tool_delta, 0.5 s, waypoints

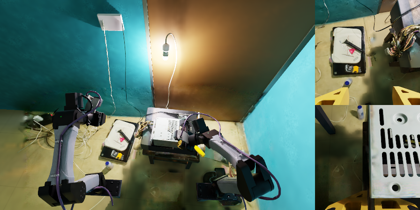R 125 900 332, -67 74 7, 14 4 99, 1. L -286 720 405, 22 83 51, 96 -10 -26, 35. Camera 999, 0 83 55, 100 -1 0

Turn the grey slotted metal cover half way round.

R548507444512506485499 L521566540463528534499
